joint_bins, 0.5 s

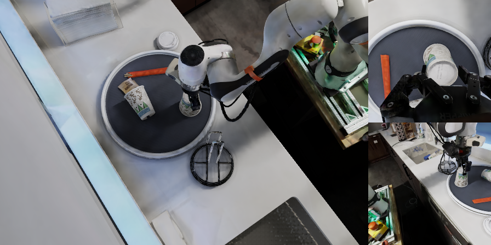R joints 1 18 -14 -112 5 131 -3, 595 -129 118, 0 0 -100, 23 97 0, 67. Camera 864 336 1495, -14 -27 -95, -89 46 0

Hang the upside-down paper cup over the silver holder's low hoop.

127 133 129 124 130 137 127 200
